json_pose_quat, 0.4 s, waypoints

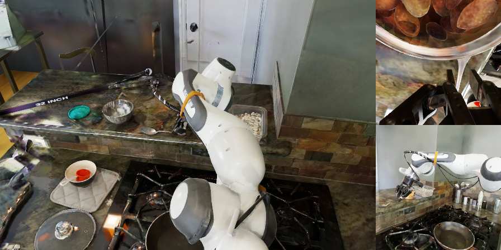R 790 202 193, 6 51 -86, -98 -12 -13, 26. Camera -46 -3 882, 78 14 -61, 18 -98 0
{"arm": {"position": [0.790, 0.202, 0.193], "rotation": [0.219, -0.732, 0.628, 0.148], "gripper": 0.026}}

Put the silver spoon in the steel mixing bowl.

{"arm": {"position": [0.791, 0.203, 0.184], "rotation": [0.224, -0.734, 0.625, 0.142]}}
